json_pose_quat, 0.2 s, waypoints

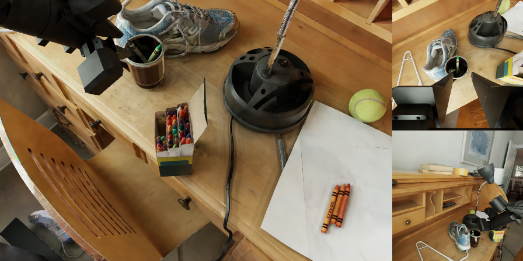R 580 27 139, 63 -18 -76, -43 -89 -15, 36. Camera 373 -306 550, 36 29 -89, 65 -76 1
{"arm": {"position": [0.580, 0.027, 0.139], "rotation": [0.007, 0.908, -0.235, 0.348], "gripper": 0.036}}

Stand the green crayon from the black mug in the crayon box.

{"arm": {"position": [0.593, 0.024, 0.130], "rotation": [0.011, 0.906, -0.243, 0.347], "gripper": 0.014}}
